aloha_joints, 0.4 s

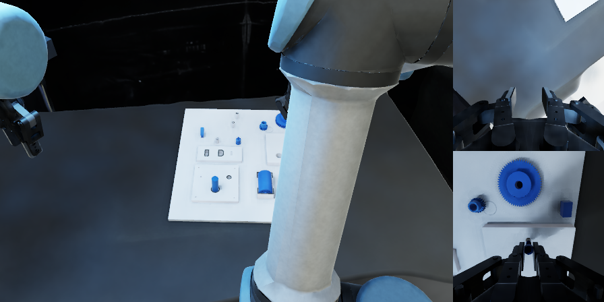R joints -199 -68 108 -121 -90 -8, 538 -296 67, -13 5 -99, -19 -98 -2, 12. L joints -205 -117 117 -90 -89 18, 328 247 311, 0 2 -100, -69 -72 -2, 36. Camera -124 0 723, 67 -11 -73, -16 -99 0
[-3.578, -2.042, 2.042, -1.566, -1.552, 0.321, 0.42, -3.479, -1.195, 1.884, -2.116, -1.570, -0.145, 0.14]

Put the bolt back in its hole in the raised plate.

[-3.578, -2.042, 2.042, -1.566, -1.552, 0.321, 0.42, -3.475, -1.195, 1.905, -2.148, -1.575, -0.141, 0.00]
